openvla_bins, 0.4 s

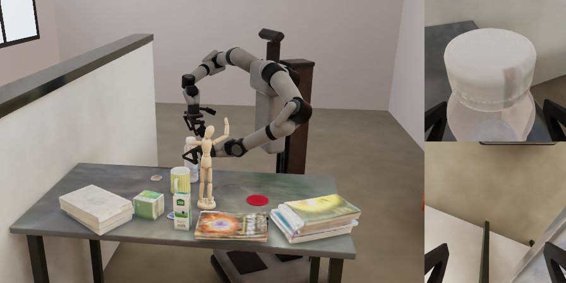R -89 -52 2138, 1 95 31, 35 29 -89, 89. L -93 49 1885, -84 10 54, 49 -31 81, 89. Camera 819, 0 -94 -34

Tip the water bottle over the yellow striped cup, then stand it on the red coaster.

128 128 128 128 128 128 252 128 127 128 130 127 129 47
